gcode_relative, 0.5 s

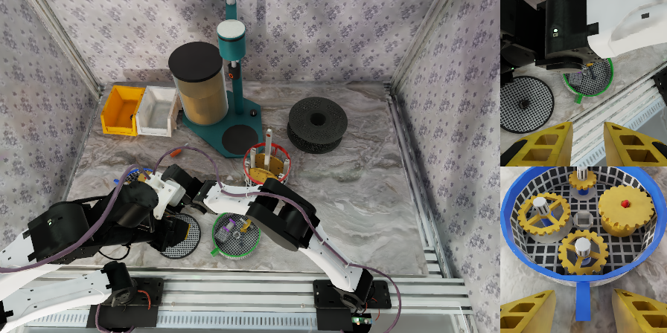R 273 238 22, 23 71 -66, 95 -31 0, 43. L 114 120 241, 30 -49 -82, -46 -83 32, 22. Camera -84 -49 877, 48 2 -88, 1 -100 -2

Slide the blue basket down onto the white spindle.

T1 G91 G1 X0.0 Y0.0 Z0.0 A0.2 B0.2 C0.2 S0.0
T2 G91 G1 X0.0 Y0.0 Z0.0 A0.0 B0.0 C0.0 S22.1
